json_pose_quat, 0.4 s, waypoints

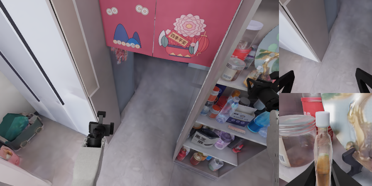R 642 -457 41, 100 1 -6, 1 -100 0, 20. L 600 279 -278, 79 6 -61, -1 -99 -12, 89. Base. Camera 157 62 459, 69 0 -72, 0 -100 0
{"right": {"position": [0.642, -0.457, 0.041], "rotation": [0.002, -0.729, -0.005, -0.684], "gripper": 0.020}, "left": {"position": [0.600, 0.279, -0.278], "rotation": [0.051, -0.897, 0.030, -0.437], "gripper": 0.089}, "base": [0.000, 0.000, 0.000]}

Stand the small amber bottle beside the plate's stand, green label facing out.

{"right": {"position": [0.645, -0.441, 0.045], "rotation": [-0.093, -0.721, 0.107, -0.678], "gripper": 0.015}}
